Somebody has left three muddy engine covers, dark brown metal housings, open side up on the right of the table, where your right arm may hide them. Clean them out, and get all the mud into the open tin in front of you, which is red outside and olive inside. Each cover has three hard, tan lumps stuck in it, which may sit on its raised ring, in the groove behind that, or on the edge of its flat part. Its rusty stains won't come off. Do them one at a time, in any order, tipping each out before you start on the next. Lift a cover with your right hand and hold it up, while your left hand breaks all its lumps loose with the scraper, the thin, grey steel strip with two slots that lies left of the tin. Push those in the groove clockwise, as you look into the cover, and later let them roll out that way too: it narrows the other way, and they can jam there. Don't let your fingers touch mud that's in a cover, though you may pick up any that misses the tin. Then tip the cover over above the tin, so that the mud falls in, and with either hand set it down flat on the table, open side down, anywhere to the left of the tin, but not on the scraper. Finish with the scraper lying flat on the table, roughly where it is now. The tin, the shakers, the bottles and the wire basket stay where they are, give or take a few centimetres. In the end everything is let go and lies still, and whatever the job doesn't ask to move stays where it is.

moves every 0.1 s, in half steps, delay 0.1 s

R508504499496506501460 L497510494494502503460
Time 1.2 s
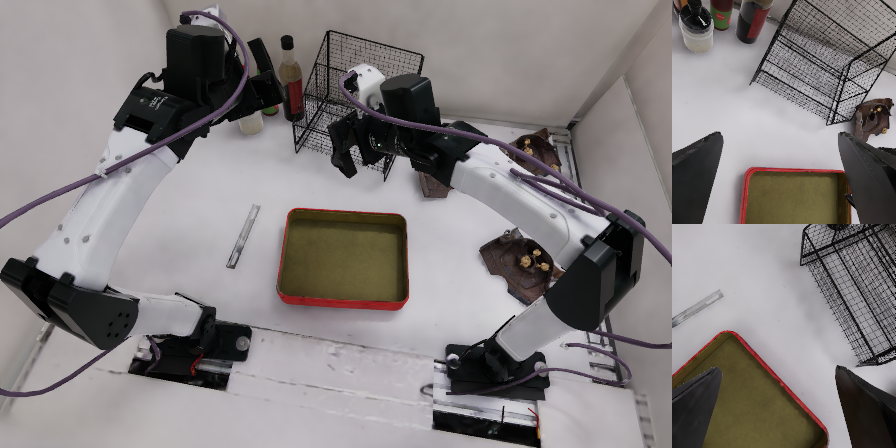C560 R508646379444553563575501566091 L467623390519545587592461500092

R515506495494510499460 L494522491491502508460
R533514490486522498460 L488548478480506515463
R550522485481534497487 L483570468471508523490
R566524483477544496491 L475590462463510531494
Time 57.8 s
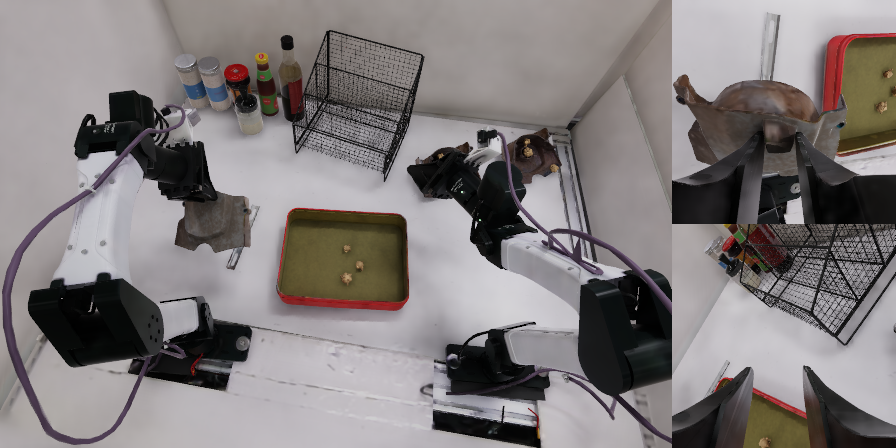C560 R545662381455515588577557529040 L438662362530585543595471492024

R530542532497512468500 L420510485480512528490
R533546537496514464500 L407510487478510528490
R529544530495512470500 L421510487480508526490
R532546531493512469500 L422514483478512524490
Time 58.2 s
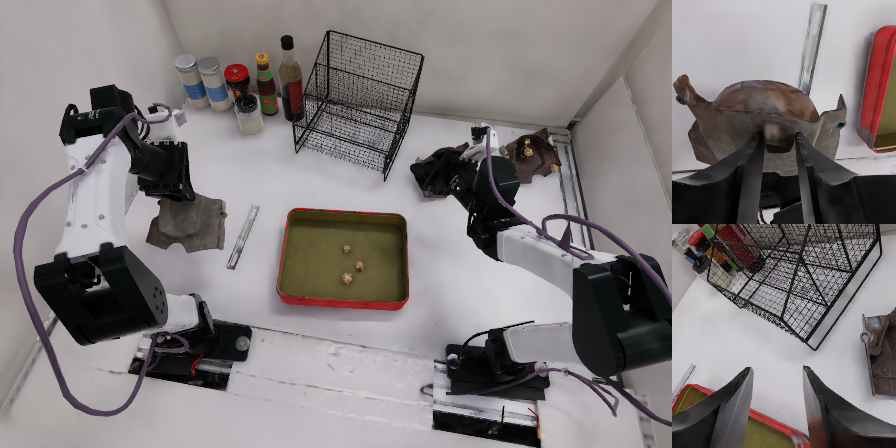C560 R548666386462520590585546526040 L426664363521590537598481491024

R532548533492512467500 L421516479474514525490
R535550539494514463500 L412520480470514525490
R539556540493514459500 L417542479466514526490
R541560540490514455500 L435560476464518524490
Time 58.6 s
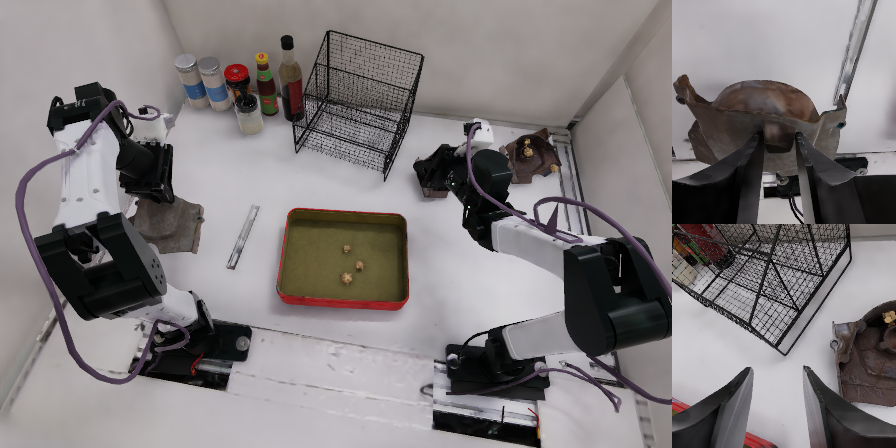C560 R551671391470525592592533521040 L415668364513595529599490488024

R536554534491512457500 L453562475465518520490
R534554531491510457500 L467572475468516517490
R530554523489510459500 L480578475470512515490
R528554520487510462500 L487576474474510513490
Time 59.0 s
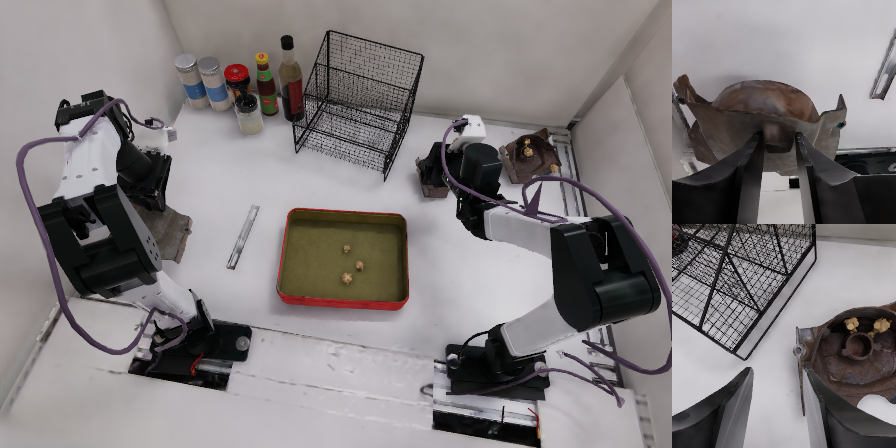C560 R556677397480532593598515516040 L409677364508598517598495482024

R523548514489508469500 L490560477478508512490
R515544506489506473500 L493548481483506509490
R509542503490504475500 L493538481485504509490
R504540499490504477500 L494536479487504506490
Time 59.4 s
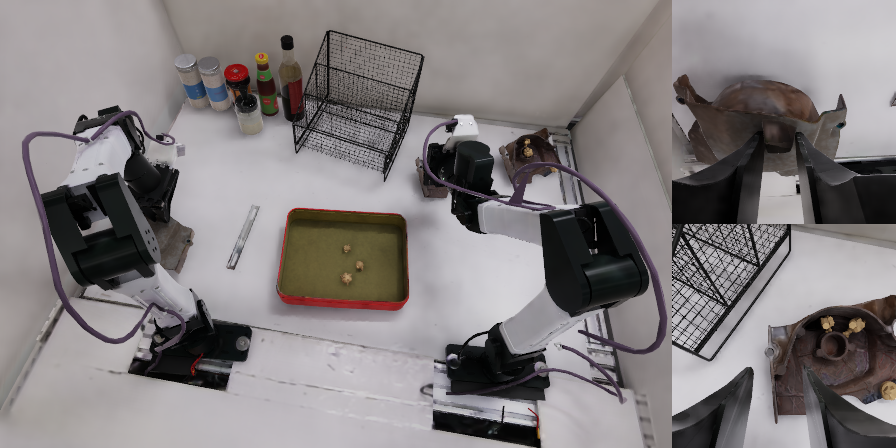C560 R560682400489536592599501511040 L408687364506599512598497479024

R502538500491502481500 L496532476485504507490
R504534497491502483500 L498530476485504505490
R504530497492502487500 L500526474485502505490
R502524498494502489500 L500526474485502505490
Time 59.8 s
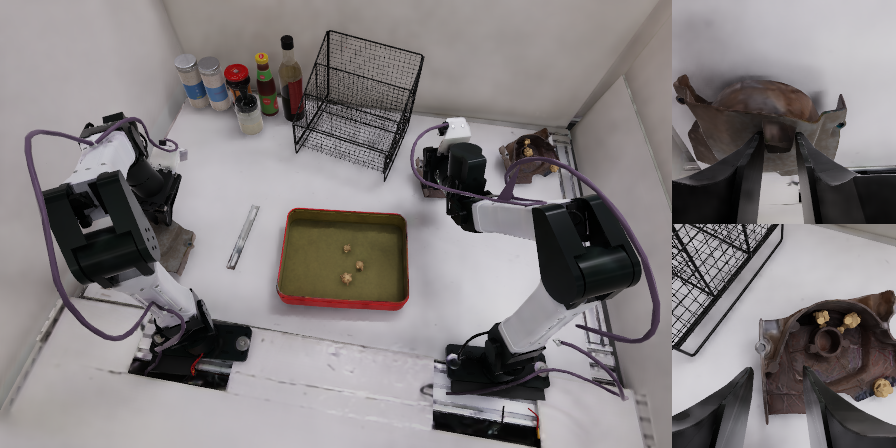C560 R561686401493539592599493510040 L407691364505599513598498479024

R497522496494502491500 L499524472485502505490
R497520496495500493500 L499520472485502505490
R497516496495500497500 L500516474485502505490
R497514496 L499512472485502505490
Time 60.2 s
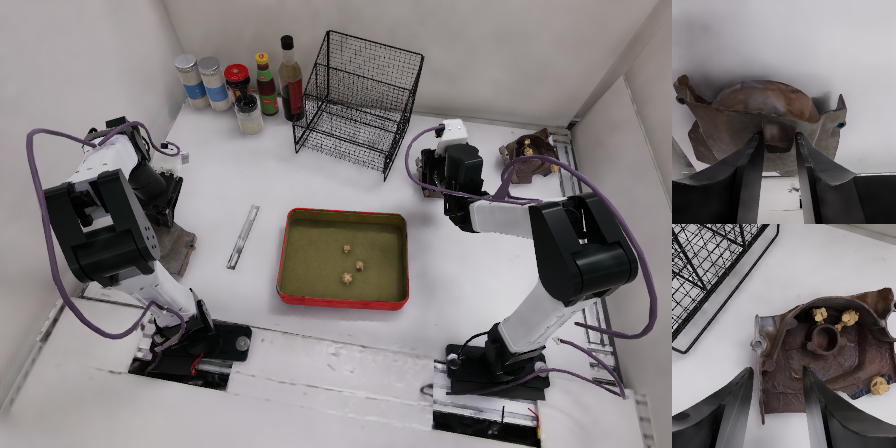C560 R561687401495540591599489510040 L407693364505599513598498479024

R497512496 L501510471482502503490
R497512496 L501510469482502503490
R497512496 L501508469482502503490
R497510496 L501508469482502503490
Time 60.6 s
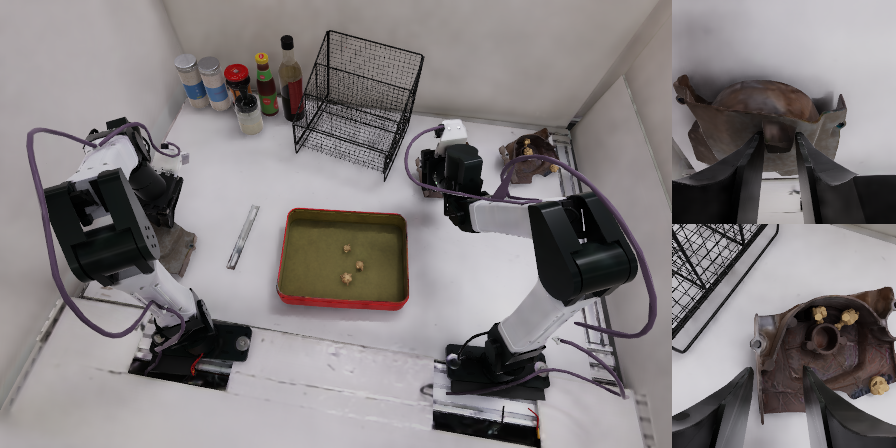C560 R561688401495541591599489510040 L407694364504599513598498479024

R497508496 L503506469484502503490
R500504498 L504504473486502500490
R500504498 L504502477490502500490
R500504498 L504500485494502499490
